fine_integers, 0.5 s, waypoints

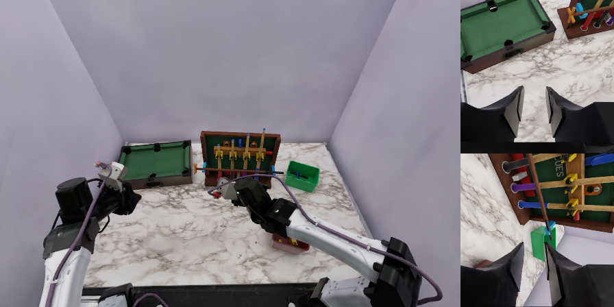R 328 -103 209, 84 14 -52, 54 -29 80, 32. L 282 302 243, 86 -28 -43, -31 -95 0, 31. Camera -96 -5 840, 68 -2 -73, -2 -100 1
32793,-10348,20862,18556,14934,11646,3201,28228,30202,24270,24923,-3905,15758,3097

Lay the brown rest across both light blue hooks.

31297,-10833,21860,18691,14880,12215,3218,28248,30219,24293,24925,-3900,15772,3194
